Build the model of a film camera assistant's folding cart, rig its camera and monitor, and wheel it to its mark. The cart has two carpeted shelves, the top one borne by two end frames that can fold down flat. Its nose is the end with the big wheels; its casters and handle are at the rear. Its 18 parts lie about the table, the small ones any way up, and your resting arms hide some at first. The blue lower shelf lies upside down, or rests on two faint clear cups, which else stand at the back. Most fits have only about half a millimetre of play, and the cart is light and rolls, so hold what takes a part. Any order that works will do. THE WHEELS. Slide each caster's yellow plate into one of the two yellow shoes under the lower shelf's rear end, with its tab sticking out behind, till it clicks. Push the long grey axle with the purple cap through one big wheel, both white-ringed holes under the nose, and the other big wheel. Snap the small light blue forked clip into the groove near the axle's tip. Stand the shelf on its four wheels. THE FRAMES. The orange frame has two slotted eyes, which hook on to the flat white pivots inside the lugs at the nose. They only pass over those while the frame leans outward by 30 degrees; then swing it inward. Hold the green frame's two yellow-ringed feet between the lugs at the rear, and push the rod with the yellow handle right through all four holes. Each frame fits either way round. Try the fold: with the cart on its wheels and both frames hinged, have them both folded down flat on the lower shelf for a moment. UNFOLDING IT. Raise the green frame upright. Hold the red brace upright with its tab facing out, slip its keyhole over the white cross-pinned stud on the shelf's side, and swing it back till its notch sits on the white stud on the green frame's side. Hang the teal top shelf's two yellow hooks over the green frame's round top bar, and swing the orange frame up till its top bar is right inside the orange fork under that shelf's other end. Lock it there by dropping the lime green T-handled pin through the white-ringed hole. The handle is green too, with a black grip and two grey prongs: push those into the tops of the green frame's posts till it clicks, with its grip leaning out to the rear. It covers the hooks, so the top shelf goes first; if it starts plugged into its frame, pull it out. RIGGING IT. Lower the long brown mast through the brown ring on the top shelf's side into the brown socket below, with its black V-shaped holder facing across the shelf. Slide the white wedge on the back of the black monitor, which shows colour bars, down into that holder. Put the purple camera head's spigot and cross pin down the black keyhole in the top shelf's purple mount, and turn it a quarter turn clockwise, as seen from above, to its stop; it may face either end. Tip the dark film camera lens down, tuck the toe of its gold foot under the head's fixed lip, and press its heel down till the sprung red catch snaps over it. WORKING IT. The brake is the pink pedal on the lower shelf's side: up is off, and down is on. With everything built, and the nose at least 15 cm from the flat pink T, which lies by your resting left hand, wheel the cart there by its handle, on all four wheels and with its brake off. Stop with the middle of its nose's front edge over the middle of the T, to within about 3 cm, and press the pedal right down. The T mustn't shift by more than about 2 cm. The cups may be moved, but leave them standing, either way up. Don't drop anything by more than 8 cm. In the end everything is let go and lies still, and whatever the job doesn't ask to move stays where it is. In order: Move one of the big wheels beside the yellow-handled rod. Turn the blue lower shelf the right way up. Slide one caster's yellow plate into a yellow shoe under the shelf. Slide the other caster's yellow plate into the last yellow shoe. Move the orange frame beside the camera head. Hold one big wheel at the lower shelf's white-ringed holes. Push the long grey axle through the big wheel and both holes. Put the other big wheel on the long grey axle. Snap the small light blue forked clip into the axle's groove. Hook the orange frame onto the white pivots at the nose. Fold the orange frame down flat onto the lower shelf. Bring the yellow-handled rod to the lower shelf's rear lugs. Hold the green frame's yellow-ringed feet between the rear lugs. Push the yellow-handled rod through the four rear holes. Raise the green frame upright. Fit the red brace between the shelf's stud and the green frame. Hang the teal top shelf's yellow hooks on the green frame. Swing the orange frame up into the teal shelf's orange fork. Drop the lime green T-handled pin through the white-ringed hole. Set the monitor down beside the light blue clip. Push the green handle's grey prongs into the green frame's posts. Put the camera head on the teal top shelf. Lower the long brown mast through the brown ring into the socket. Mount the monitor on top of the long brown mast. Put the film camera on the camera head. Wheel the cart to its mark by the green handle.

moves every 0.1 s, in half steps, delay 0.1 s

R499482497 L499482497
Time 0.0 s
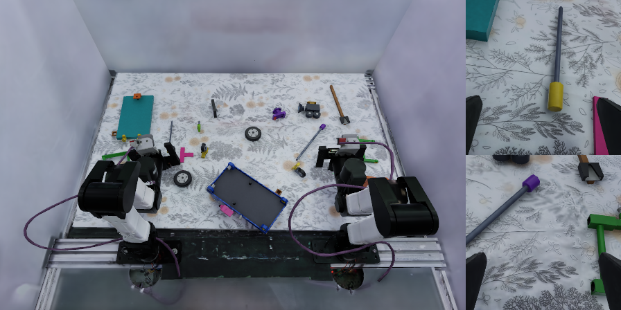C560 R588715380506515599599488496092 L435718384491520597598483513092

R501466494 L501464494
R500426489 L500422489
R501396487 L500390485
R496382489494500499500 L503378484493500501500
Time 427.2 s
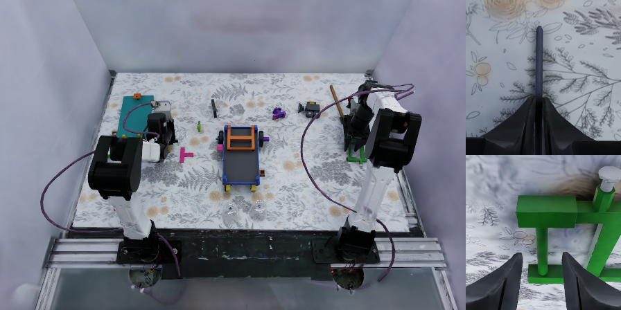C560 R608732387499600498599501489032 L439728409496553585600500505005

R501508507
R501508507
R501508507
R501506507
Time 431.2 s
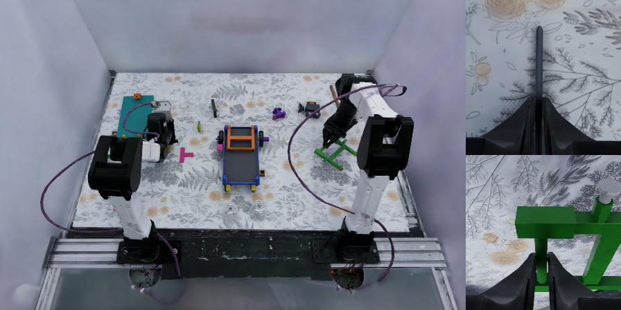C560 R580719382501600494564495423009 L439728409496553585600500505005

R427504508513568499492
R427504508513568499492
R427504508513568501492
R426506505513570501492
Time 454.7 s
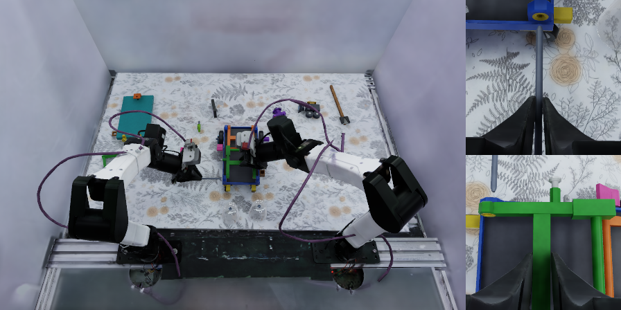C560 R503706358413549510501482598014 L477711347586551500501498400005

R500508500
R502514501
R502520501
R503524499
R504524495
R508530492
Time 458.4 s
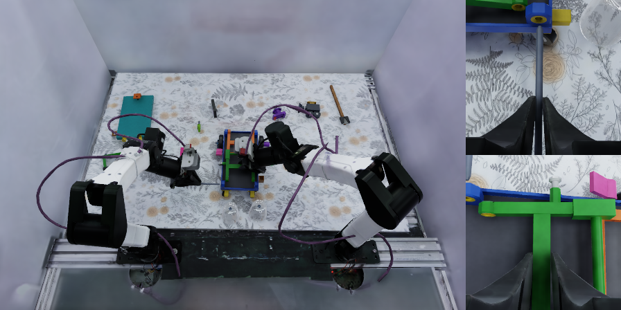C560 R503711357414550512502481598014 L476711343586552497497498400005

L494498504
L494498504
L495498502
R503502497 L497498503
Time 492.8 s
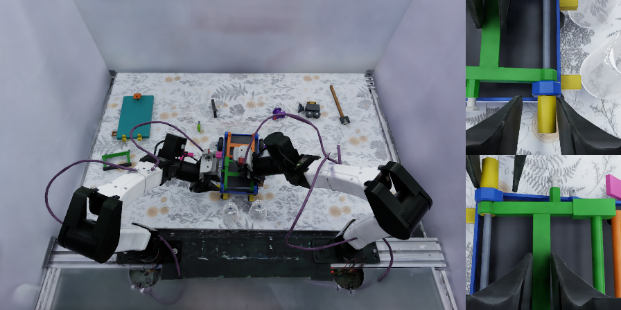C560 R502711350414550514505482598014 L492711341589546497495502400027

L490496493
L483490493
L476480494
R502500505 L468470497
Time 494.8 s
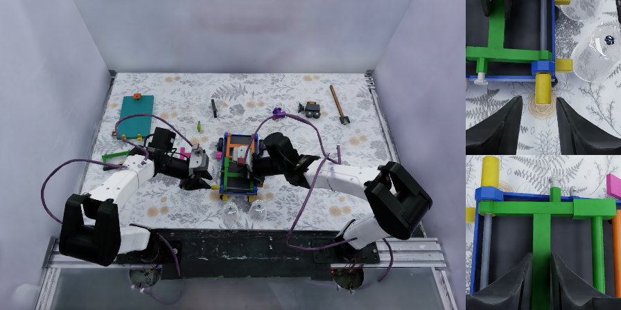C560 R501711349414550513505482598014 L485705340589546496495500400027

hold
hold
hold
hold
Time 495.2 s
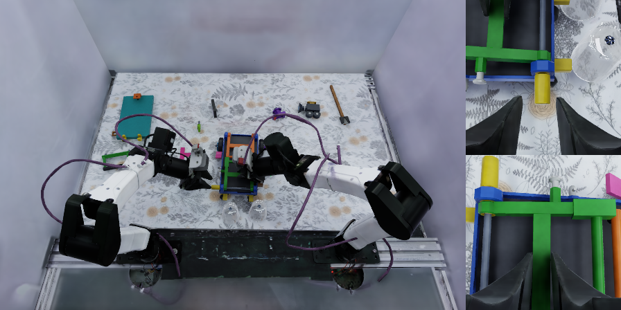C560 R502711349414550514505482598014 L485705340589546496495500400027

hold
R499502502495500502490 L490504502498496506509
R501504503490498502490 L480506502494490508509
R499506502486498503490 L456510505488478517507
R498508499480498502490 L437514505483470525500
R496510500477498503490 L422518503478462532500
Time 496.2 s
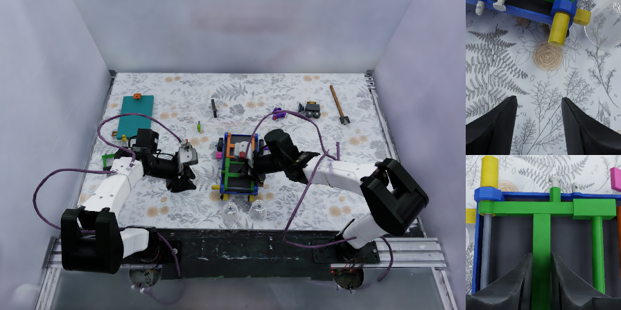C560 R502712350414550508506494600014 L470707343579560512523490403035

R494506498485498500490 L406520501469454537500
R494506498489498500490 L407520499468454538500
R494504498493498501490 L408520497469454537500
R494504499493498501490 L408520497467454536500
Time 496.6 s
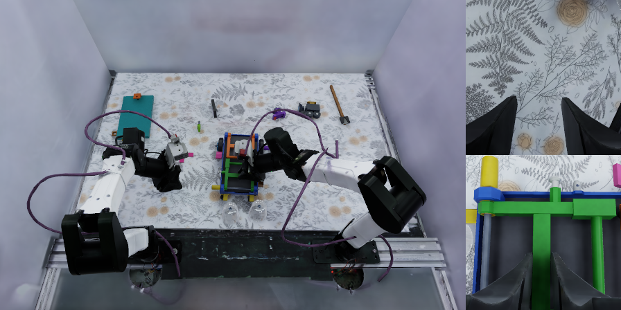C560 R502713350414550507506497600014 L458709345565573521546484413035

R494504499493496501490 L404522495467454536500
R496504500493498501490 L403522497465452535500
L403520497465452535500
L404520495465452535500
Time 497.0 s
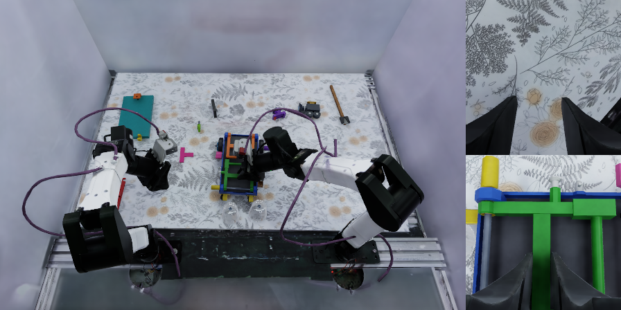C560 R501713350413550505506500600014 L445712346550584523566481427035

L402518495465452535500
L402518495467452536500
L399516496468452534500
L399516496468452534500
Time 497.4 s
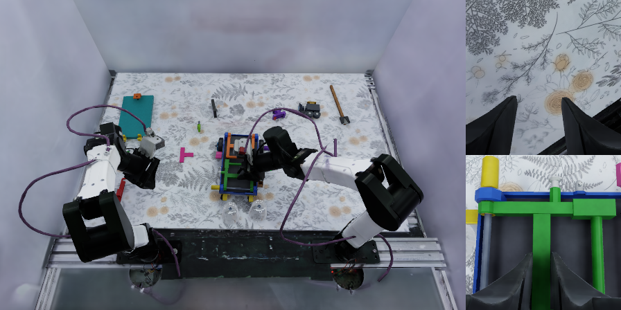C560 R501713349413550504506501600014 L432715347533592520583482446035

L398516495466450533500
L400516494466452533500
L407514493469454532500
L425508492475464528500
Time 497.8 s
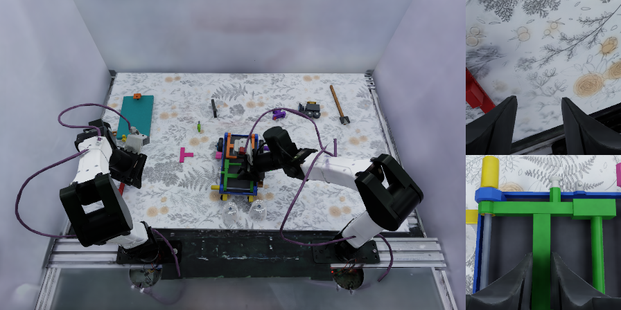C560 R501713349413550504505501600014 L419718348519597513594486468035

L434506491478468525500
L442504492479474524500
L446504494480476520500
L452504495481478518500
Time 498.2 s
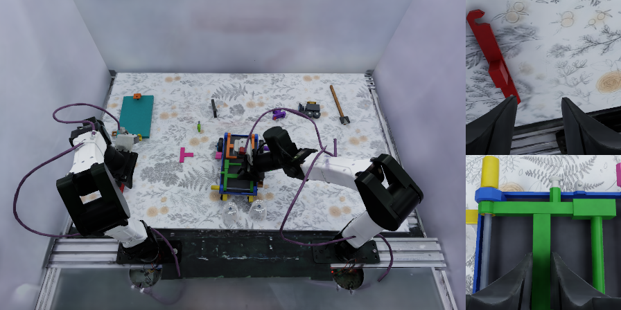C560 R501713349413550504505501600014 L412719348509599508598492481035

L457504492484480517500
L466502492487486514500
L469502491487486514500
L468500493487488514500
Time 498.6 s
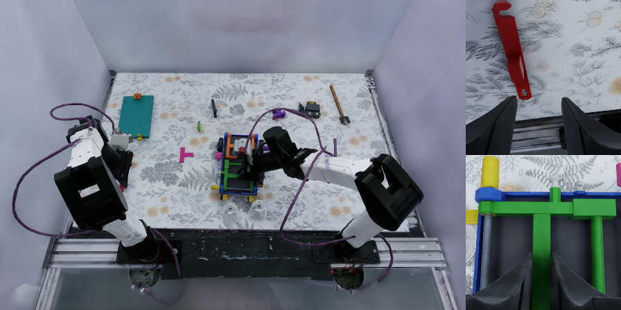C560 R501713349413550504505501600014 L408719348506600505599495487035

L466502494487486514500
L466502492487486514500
L473502493488488512500
L479500493489492510500
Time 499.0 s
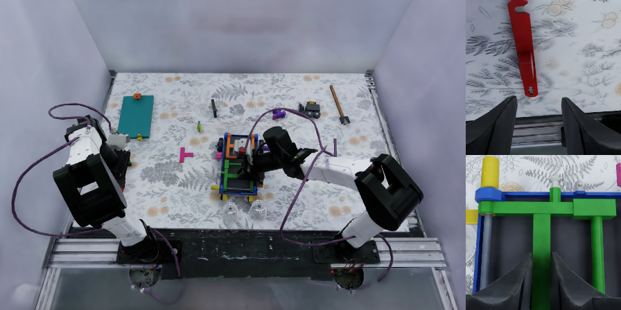C560 R501713349413550504505501600014 L405720348503600502600498492035

L483498495492494509500
L485498494492496508500
L485500494492496508500
L485500494492496508500
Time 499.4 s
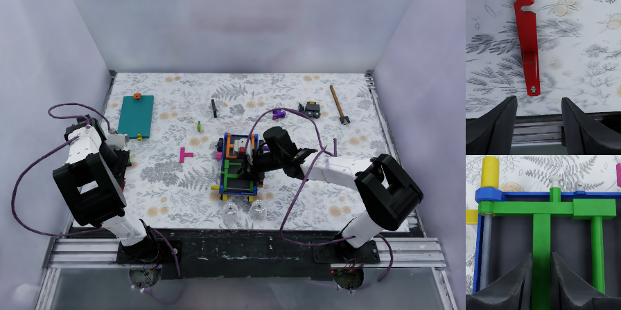C560 R501713349413550504505501600014 L405720348502600502600498493035

L487500494493496506500
L492500494496498505500
L495500496
hold
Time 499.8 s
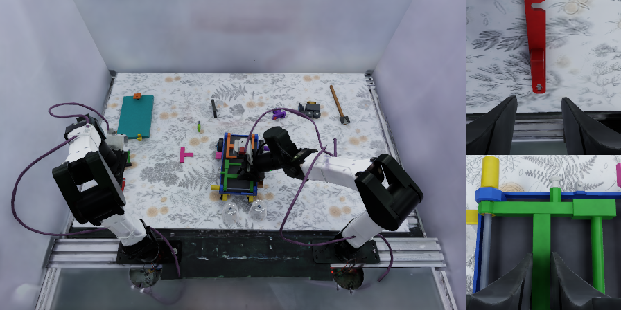C560 R501713349413550504505501600014 L403720348499600499600501494035

hold
hold
hold
R500500500503500499514
R500500500503500499511
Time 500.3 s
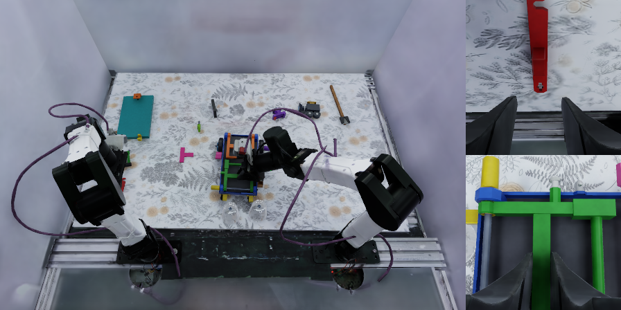C560 R501713349413550504505501600014 L403720348499600499600501494035

R499500502503500499510
hold
hold
hold
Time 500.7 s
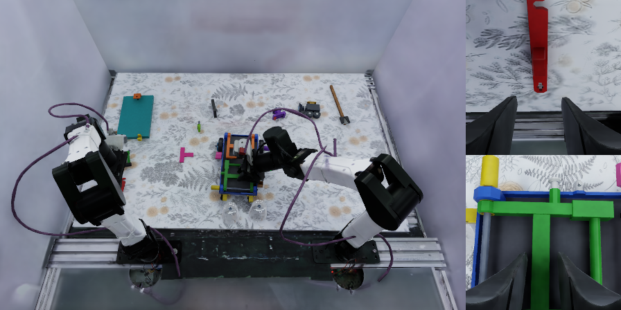C560 R501713350413550504505500600024 L403720348499600499600501494035

R504486500
R509472500
R512458498
R514440497
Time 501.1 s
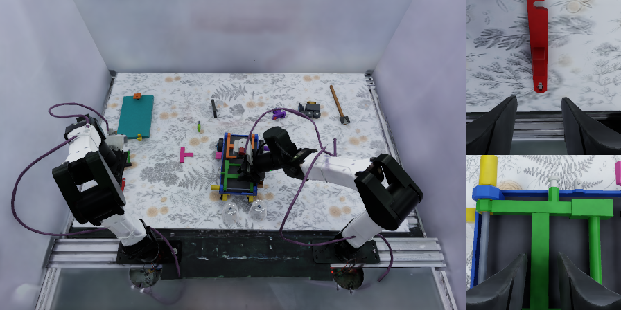C560 R502713349414551504505500600024 L403720348499600499600501494035

R512446497
R511462494
R509486489
R509494489494498499500
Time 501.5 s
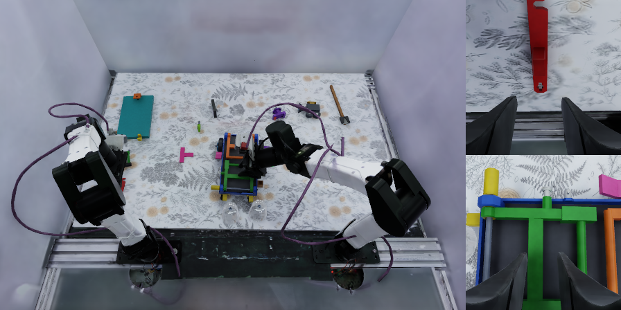C560 R503707350413550506506498600024 L403720348499600499600501494035

R506492492
R506492492
R503490493
R501488492
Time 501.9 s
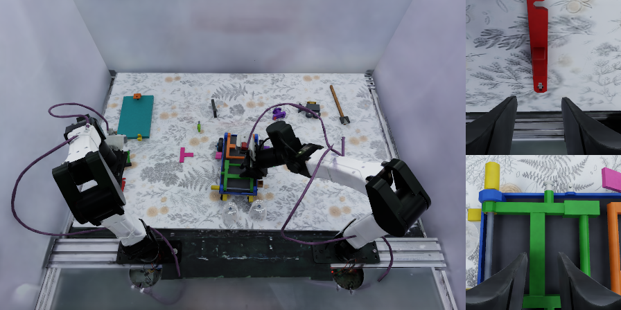C560 R503707350414550505506500600024 L403720348499600499600501494035

R498490495
R497492497
R497496501
hold
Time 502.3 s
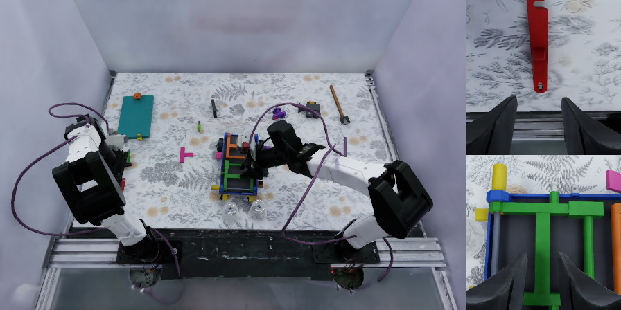C560 R503706349413550504505500600024 L403720348499600499600501494035

hold
hold
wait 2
R502504505498500495495
R503506512495500491495
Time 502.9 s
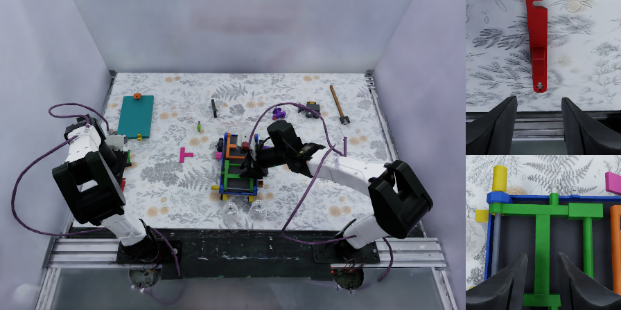C560 R503705349413549504505500600023 L403720347499600499600501494035

R509512524488498482500
R517528531481498472500
R526542531475496463500
R532550522473496462500
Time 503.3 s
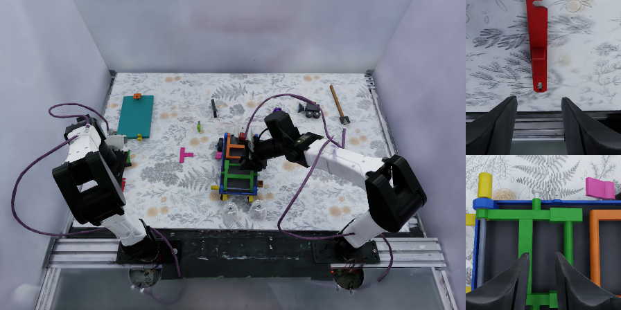C560 R503703356417555503506504600020 L403720347499600499600501494035

R533550510474494465500
R532546501477494468500
R529542497480496472500
R527538499481496472500
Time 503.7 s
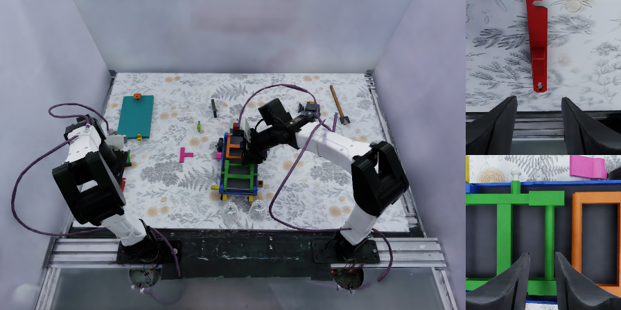C560 R505706360424565496505512599020 L403720347499600499600501494035

R525536502482496475500
R523534501485498478500
R525536502487498479500
R526536500488498477500
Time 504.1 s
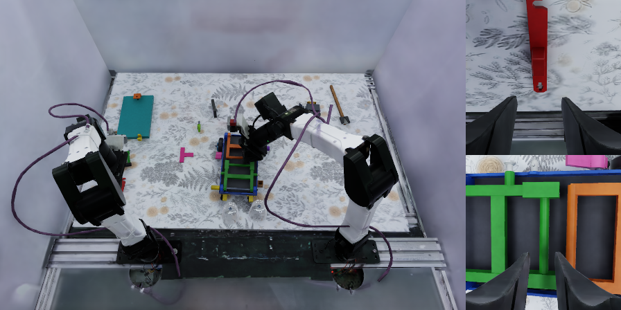C560 R507707361429569491505518598020 L403720347499600499600501494035

R521532502491498481500
R518530499492500483500
R518528495493500486500
R516526494494500489500
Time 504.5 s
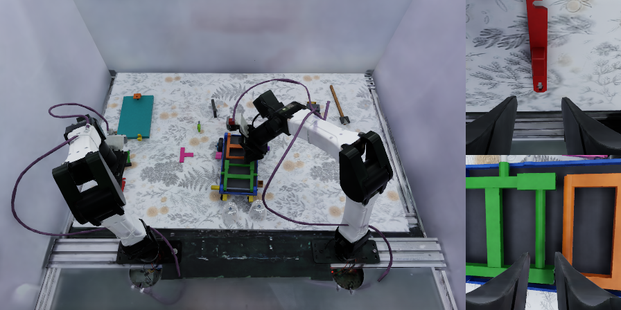C560 R508708362432572489505520598020 L403720347499600499600501494035

R512524497496500489500
R512524498498500490500
R510522498497500492500
R507514499
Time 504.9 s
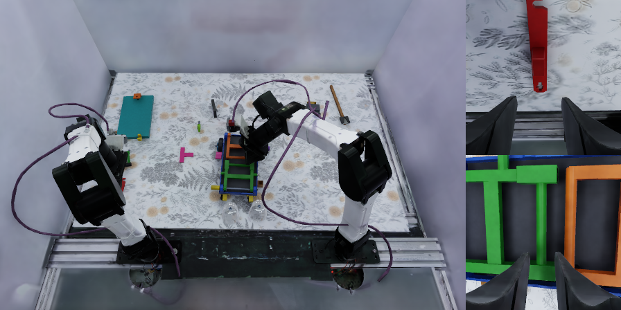C560 R509710362434574488506521598020 L403720347499600499600501494035

R505506498
hold
hold
hold
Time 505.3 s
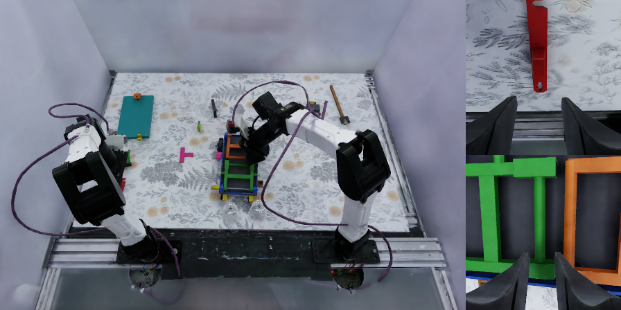C560 R509711362435575488506521598020 L403720347499600499600501494035

hold
R491508496
R483514493
R483514493
R483520495
R480524491
R477528488
R480526487
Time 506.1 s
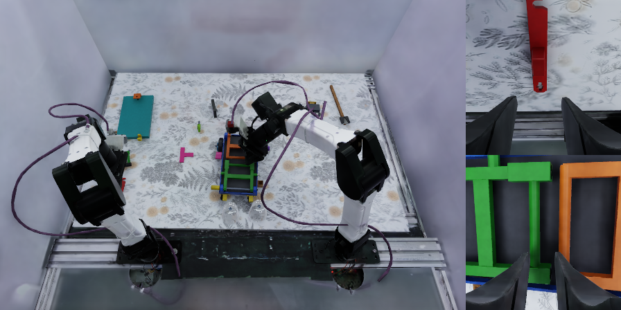C560 R508712362435575489506520598020 L403720347499600499600501494035

R479526489
R481524489
R479526489
R482524490
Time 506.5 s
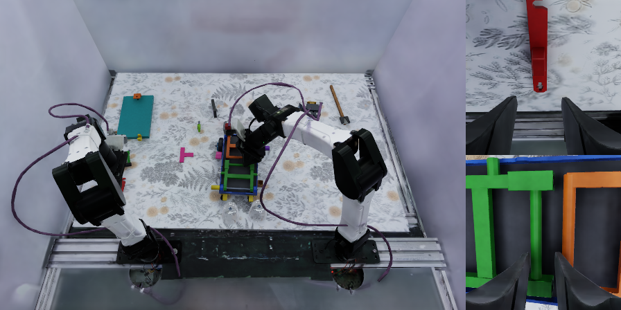C560 R506714362435575488506520598020 L403720347499600499600501494035

R485520489
R489514491
R491512492
R491512492
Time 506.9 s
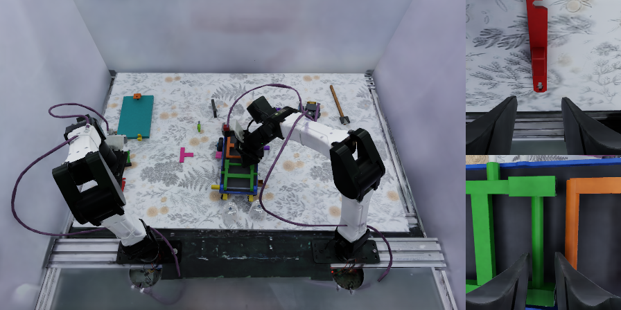C560 R506715362435575488506520598020 L403720347499600499600501494035

R491512492
R492512492
R496508494
R499504497
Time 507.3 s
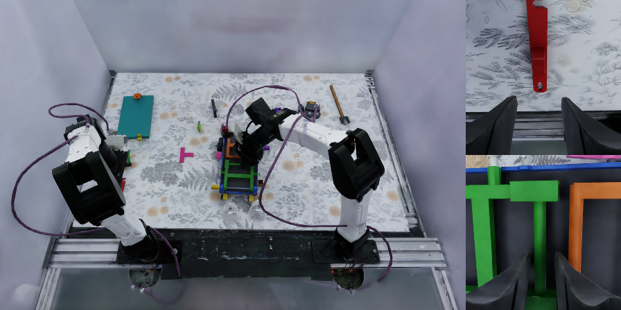C560 R504716361435575488506521598020 L403720347499600499600501494035

hold
hold
R501502498
hold
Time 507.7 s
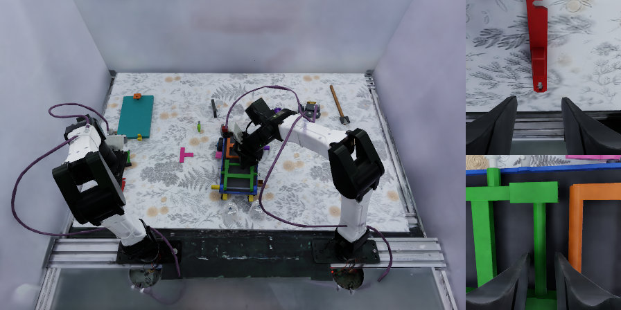C560 R504716361434575488507521597020 L403720347499600499600501494035

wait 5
R501502498500500500495
R501502498500500500495
R502502496500500500495
R502502496500500500495
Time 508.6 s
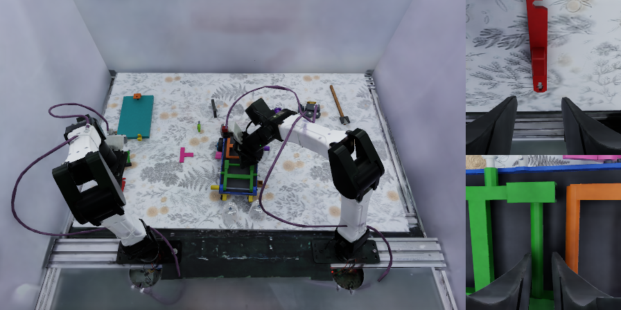C560 R504716361434574489507521598015 L403720347499600499600501494035

R502502496500500500495
R502502496498500499495
R503500497499500497495
R503500497499500497495
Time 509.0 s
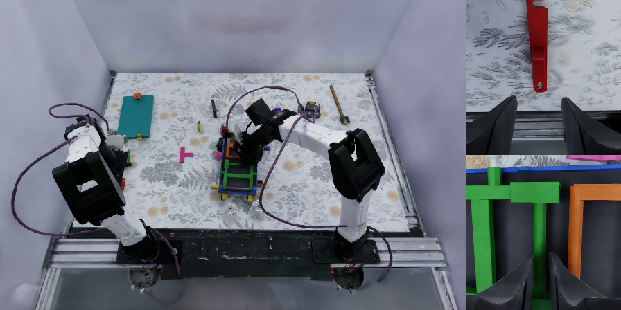C560 R504717361434574489506521598009 L403720347499600499600501494035

R503500499499500497495
R503500499499500497495
R503500499499500497495
R503500499499500497508
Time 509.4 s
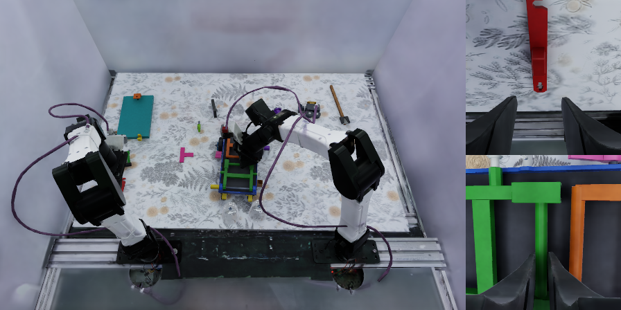C560 R504717361434574489506521598009 L403720347499600499600501494035

hold
R503482503
R503464508500502500500
R501436513502504501500
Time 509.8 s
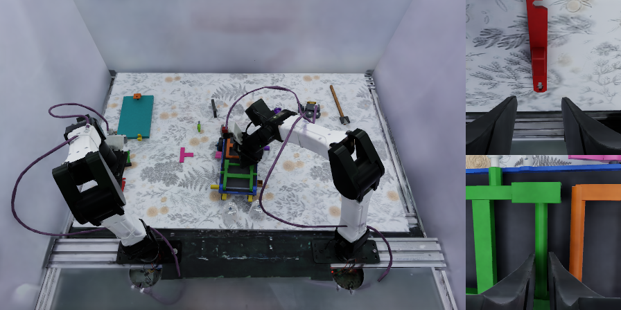C560 R505716360435575487507522597009 L403720347499600499600501494035

R497410518504506502500
R490400518520506504500
R490400513533508505500
R490414502546506505500
